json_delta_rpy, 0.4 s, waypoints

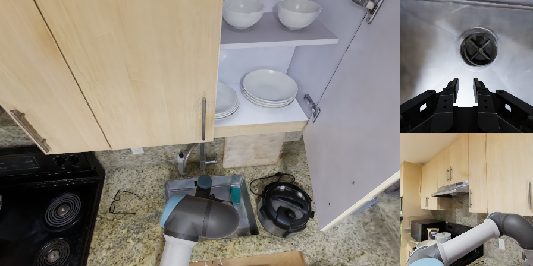R 711 -41 136, 3 1 -100, 16 -99 0, 23. Camera 153 -6 1432, 66 -1 -75, -2 -100 0

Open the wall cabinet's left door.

{"arm": {"position": {"x": -69.9, "y": -29.3, "z": 183.5}, "rotation": {"roll": 2.6, "pitch": -11.0, "yaw": 5.3}}}
